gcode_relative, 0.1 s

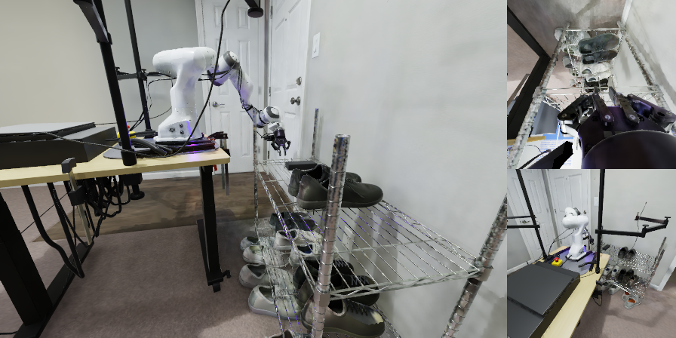R 584 61 -113, -14 -61 -78, 97 -23 1, 30. Camera -47 -1039 217, 34 88 -33, 93 -36 -1

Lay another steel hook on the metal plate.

G91 G1 X0.1 Y0.1 Z-0.3 A0.0 B0.0 C0.0 S30.3
